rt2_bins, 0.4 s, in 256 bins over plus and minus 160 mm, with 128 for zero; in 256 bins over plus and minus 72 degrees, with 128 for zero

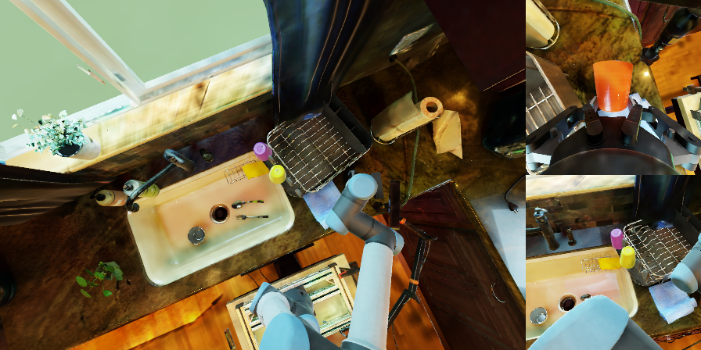R 383 -408 115, -6 -27 -96, -95 31 -2, 58. Camera 462 -41 1032, 13 -5 -99, -40 -92 0

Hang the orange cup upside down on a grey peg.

0 137 168 150 123 95 98 202
